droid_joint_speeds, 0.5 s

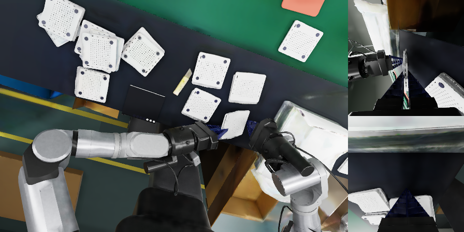R joints -11 -47 27 -114 -50 81 35, 242 -209 13, 0 15 -99, -100 -3 -1, 0. L joints -37 40 -86 -109 -16 15 131, 208 -116 65, 16 -85 -50, -9 49 -87, 11. Camera 544 185 767, -43 -15 -89, 32 -95 0

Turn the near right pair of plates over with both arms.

[0.00, 0.00, 0.00, 0.00, 0.00, 0.00, 0.00, 1.00, 0.04, -0.06, 0.00, 0.08, -0.05, -0.02, 0.00, 1.00]
